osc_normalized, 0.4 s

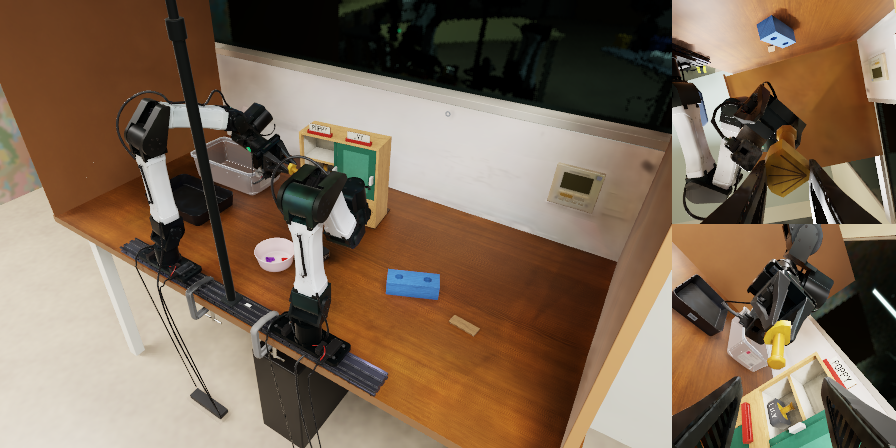R 289 -57 259, 24 97 10, 53 -22 82, 58. L 306 42 269, 1 -95 -31, 97 -6 23, 30. Camera -598 -742 901, 67 47 -57, 57 -82 -1

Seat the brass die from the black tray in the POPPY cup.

[0.000, 0.000, 0.000, 0.000, 0.000, 0.000, -0.25, 0.003, -0.003, 0.000, -0.005, -0.006, 0.001, 1.00]
